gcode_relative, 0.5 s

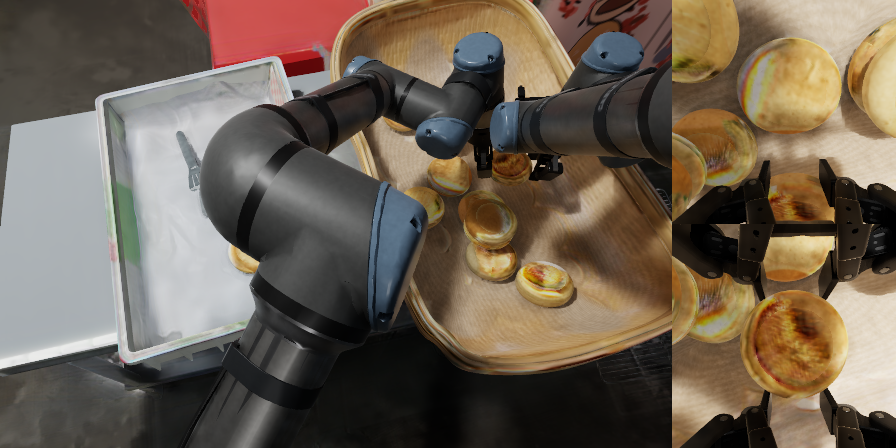R 612 -424 71, 2 2 -100, 99 -12 2, 48. L 622 -324 68, -2 -29 -96, 99 -12 2, 49. Camera 72 -11 894, 45 0 -89, -2 -100 -1

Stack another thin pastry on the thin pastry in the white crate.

T1 G91 G1 X-6.4 Y22.1 Z17.1 A0.0 B0.0 C0.0 S47.9
T2 G91 G1 X-6.5 Y21.8 Z17.0 A0.0 B0.0 C0.0 S48.6
